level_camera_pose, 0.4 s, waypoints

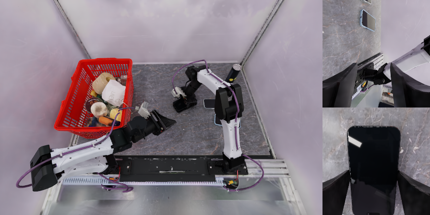R 122 804 495, -48 85 -23, -47 -2 88, 72. L 24 647 280, 73 31 61, 40 -92 -1, 48. Camera 851, -2 87 49, 100 3 0
R531701374452585477453498588072 L506662320573531561540408499048

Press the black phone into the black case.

R530704374452585476454499589031 L506662320574531560540408499048
